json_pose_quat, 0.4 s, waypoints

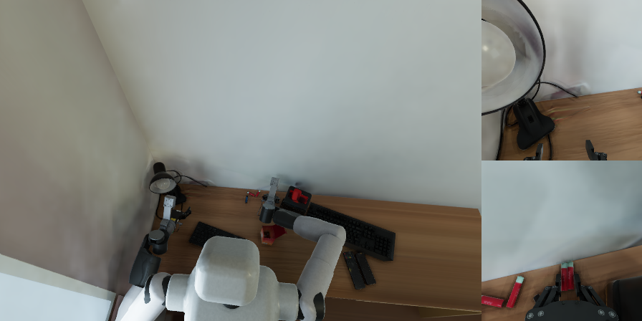R 567 -166 15, 69 -17 -71, -23 -97 0, 20. L 401 293 127, 81 -10 -58, -13 -99 0, 70. Camera -89 -8 1362, 54 2 -84, 9 -100 3
{"right": {"position": [0.567, -0.166, 0.015], "rotation": [0.046, 0.918, -0.107, 0.380], "gripper": 0.020}, "left": {"position": [0.401, 0.293, 0.127], "rotation": [0.030, 0.886, -0.056, 0.459], "gripper": 0.070}}

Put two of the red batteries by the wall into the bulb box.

{"right": {"position": [0.563, -0.162, 0.031], "rotation": [0.047, 0.920, -0.094, 0.376], "gripper": 0.014}}
